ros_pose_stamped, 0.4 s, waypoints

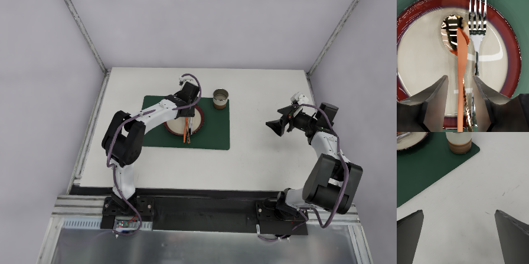R 346 -282 169, 63 73 -25, 75 -66 -4, 86. L 421 94 85, 65 1 -76, 0 -100 -1, 27. Camera -166 15 950, 49 2 -87, 3 -100 -1
right_pose: {position: {x: 0.3463, y: -0.2818, z: 0.1693}, orientation: {x: -0.725, y: -0.314, z: -0.552, w: 0.267}}
right_gripper: {position: 0.0856}
left_pose: {position: {x: 0.4213, y: 0.0937, z: 0.0855}, orientation: {x: -0.938, y: 0.001, z: -0.347, w: 0.005}}
left_gripper: {position: 0.0269}

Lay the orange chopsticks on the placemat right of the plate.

right_pose: {position: {x: 0.3367, y: -0.2863, z: 0.1941}, orientation: {x: -0.695, y: -0.335, z: -0.567, w: 0.288}}
right_gripper: {position: 0.0866}
left_pose: {position: {x: 0.4221, y: 0.0932, z: 0.0867}, orientation: {x: -0.937, y: 0.000, z: -0.349, w: 0.004}}
left_gripper: {position: 0.0259}
